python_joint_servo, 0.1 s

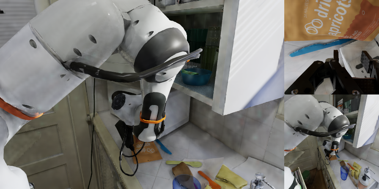R joints -33 53 44 -117 -142 152 148, 615 171 75, 63 12 -77, 27 89 36, 45. Camera 15 -377 605, 66 66 -36, 70 -71 -2
arm.servo_j([-0.569, 0.928, 0.760, -2.035, -2.480, 2.652, 2.575])
arm.gripper.move(0.045)

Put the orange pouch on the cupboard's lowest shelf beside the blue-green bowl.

arm.servo_j([-0.543, 1.023, 0.728, -1.950, -2.514, 2.633, 2.543])
arm.gripper.move(0.044)
